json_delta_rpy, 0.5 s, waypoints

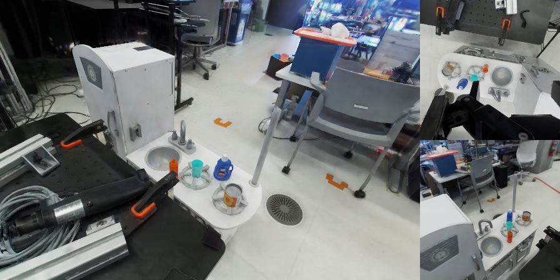R 352 133 757, -2 -2 -100, -22 98 -1, 87. Camera 166 -335 675, 64 46 -61, 64 -76 10

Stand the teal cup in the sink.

{"arm": {"position": {"x": 94.8, "y": -38.9, "z": -180.1}, "rotation": {"roll": 2.0, "pitch": -6.1, "yaw": 6.0}}}
